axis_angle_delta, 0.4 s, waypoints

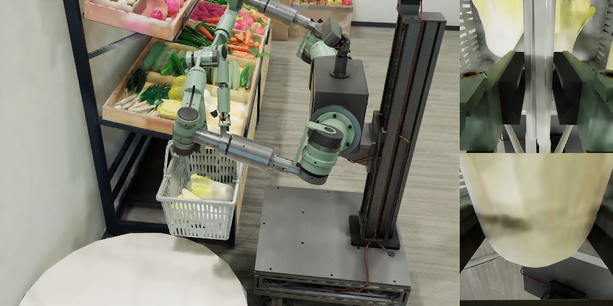R 349 -40 375, -10 49 -87, 0 -87 -49, 67. L 415 75 415, -9 0 -100, 0 -100 0, 18. Camera 109 1551 1407, 11 -82 -56, -99 -14 0

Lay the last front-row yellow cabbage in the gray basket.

right position: -0.2 8.6 -7.7; rotation: 0.95 -0.26 -0.15 6.6; gripper: 2.7
left position: 0.0 0.0 0.0; rotation: -0.16 -0.76 0.63 0.1; gripper: 0.0
